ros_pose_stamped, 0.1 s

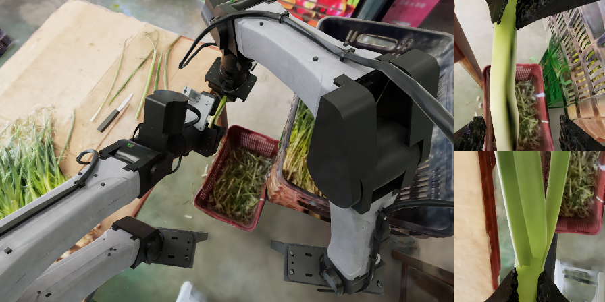R 374 68 146, 10 20 -98, -35 -91 -22, 15. L 288 91 135, 62 -37 -69, -40 -91 13, 55. Camera 55 5 615, 34 9 -94, 11 -99 -5
right_pose: {position: {x: 0.3742, y: 0.0675, z: 0.1458}, orientation: {x: -0.977, y: 0.182, z: -0.030, w: 0.106}}
right_gripper: {position: 0.0146}
left_pose: {position: {x: 0.2883, y: 0.0913, z: 0.1353}, orientation: {x: 0.906, y: -0.164, z: 0.365, w: 0.139}}
left_gripper: {position: 0.0549}

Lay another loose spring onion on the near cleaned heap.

right_pose: {position: {x: 0.3741, y: 0.0684, z: 0.1488}, orientation: {x: -0.977, y: 0.181, z: -0.032, w: 0.111}}
right_gripper: {position: 0.0000}
left_pose: {position: {x: 0.3029, y: 0.1009, z: 0.1275}, orientation: {x: 0.907, y: -0.162, z: 0.380, w: 0.078}}
left_gripper: {position: 0.0553}
